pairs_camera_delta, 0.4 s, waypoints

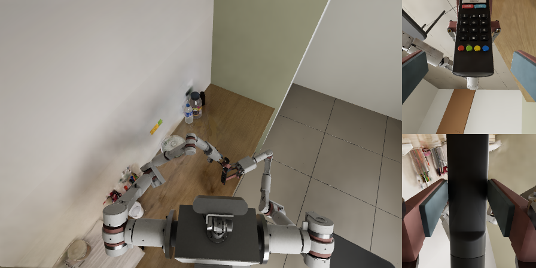R 148 249 1296, -89 41 -22, 44 58 -69, 40. L 138 155 1206, 58 45 68, -41 -56 72, 78. Camera 1366, -1 -55 -84

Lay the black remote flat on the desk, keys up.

R: position x=+18 y=-14 z=-11 rotation rx=-7.9 ry=-5.2 rz=+9.2 grip=-40 | L: position x=+0 y=+0 z=+0 grip=+1
